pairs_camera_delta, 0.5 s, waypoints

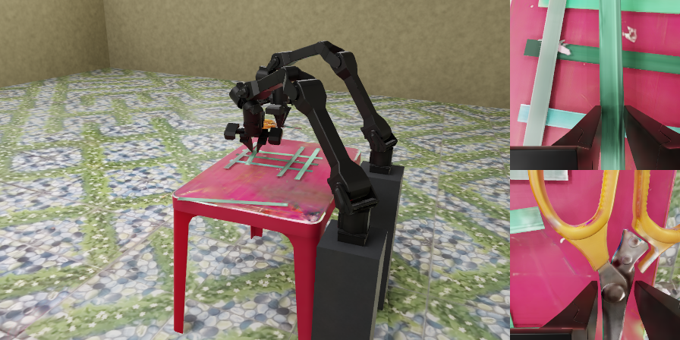R 98 -176 1616, 1 93 38, 35 -36 86, 21. L -2 -70 1426, 5 67 74, 98 12 -18, 13. Camera 518, 0 -93 -37

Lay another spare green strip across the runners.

R: rotation rx=-0.1 ry=+0.0 rz=+0.0 grip=-21 | L: position x=+5 y=+19 z=+30 rotation rx=+0.5 ry=+7.7 rz=+3.3 grip=-13
